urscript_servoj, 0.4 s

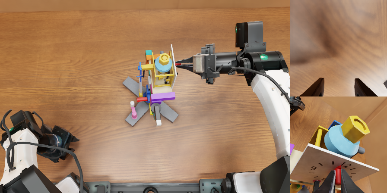R joints 3 90 78 -48 -67 -90, 334 -71 302, 15 93 -33, 83 6 55, 8. L joints 35 77 34 -56 23 -26, 159 278 51, 11 -40 -91, 87 -41 28, 36. Camera 21 36 913, 34 -1 -94, -2 -100 0
servoj([0.0546, 1.5653, 1.3648, -0.8301, -1.1763, -1.5749]) # right
rq_move(235) # right
servoj([0.6062, 1.3360, 0.5981, -0.9793, 0.3936, -0.4574]) # left
rq_move(159) # left

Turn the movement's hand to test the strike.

servoj([0.0545, 1.6519, 1.4910, -1.0100, -1.1734, -1.5799]) # right
rq_move(255) # right
